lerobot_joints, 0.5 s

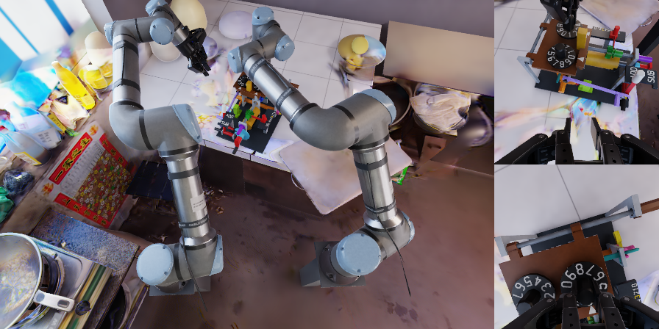R joints -62 -132 -52 -85 90 -289, 749 -63 192, 1 0 -100, -69 -72 0, 23. L joints -82 -139 -35 -107 64 117, 789 172 233, -12 -46 -88, -96 27 -1, 30. Camera -122 18 1068, 47 0 -89, -4 -100 -2
{"right_j1.pos": -61.8, "right_j2.pos": -132.2, "right_j3.pos": -52.2, "right_j4.pos": -85.2, "right_j5.pos": 89.9, "right_j6.pos": -288.5, "right_grip.pos": 26, "left_j1.pos": -81.7, "left_j2.pos": -139.5, "left_j3.pos": -34.9, "left_j4.pos": -107.5, "left_j5.pos": 64.5, "left_j6.pos": 116.5, "left_grip.pos": 34}

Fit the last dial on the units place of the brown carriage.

{"right_j1.pos": -61.8, "right_j2.pos": -132.3, "right_j3.pos": -53.0, "right_j4.pos": -84.3, "right_j5.pos": 89.9, "right_j6.pos": -288.5, "right_grip.pos": 0, "left_j1.pos": -81.7, "left_j2.pos": -139.5, "left_j3.pos": -34.9, "left_j4.pos": -107.5, "left_j5.pos": 64.5, "left_j6.pos": 116.5, "left_grip.pos": 34}
